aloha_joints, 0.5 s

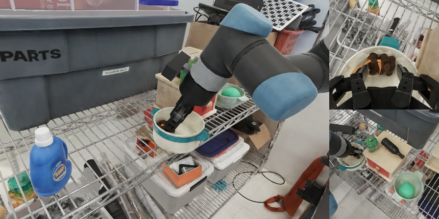R joints -192 -49 111 -174 -78 -37, 668 47 42, 40 12 -91, 44 -89 8, 54. Camera 360 371 346, 62 -60 -51, -65 -75 9
[-3.349, -0.860, 1.943, -3.038, -1.369, -0.644, 0.63]

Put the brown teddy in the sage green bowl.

[-3.347, -0.849, 1.938, -3.043, -1.371, -0.642, 0.64]
